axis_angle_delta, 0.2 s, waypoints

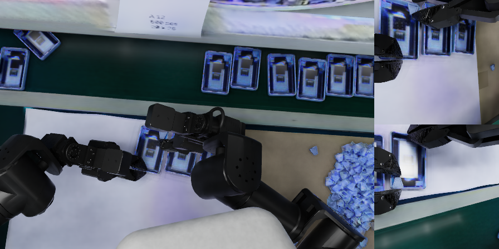R 317 86 33, 7 50 -87, 99 -13 0, 25. L 225 131 21, -8 -58 -81, -99 14 0, 2. Camera 185 18 953, 17 1 -98, 7 -100 0

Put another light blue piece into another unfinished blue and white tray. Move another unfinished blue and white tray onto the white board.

right position: -0.1 0.0 0.4; rotation: 0.27 -0.72 0.64 0.2; gripper: 2.4
left position: 0.0 0.0 0.0; rotation: 0.69 -0.51 0.51 0.1; gripper: 0.0
